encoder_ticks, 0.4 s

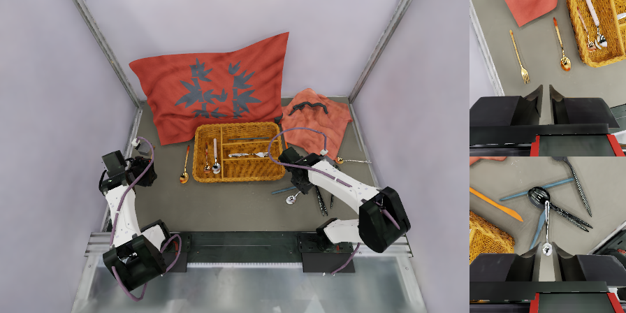R joints 33 75 48 -59 30 83, 205 -239 80, 30 -39 -87, -78 -62 1, 22. L joints 27 54 41 -41 29 33, 236 355 137, 68 -19 -71, -26 -97 1, 15. Camera -165 -2 963, 50 4 -86, 0 -100 -4
2418,2906,2589,1380,2389,2989,22,2356,2666,2517,1585,2375,2422,15

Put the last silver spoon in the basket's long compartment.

2413,2904,2583,1380,2389,2987,22,2356,2666,2517,1585,2375,2422,15
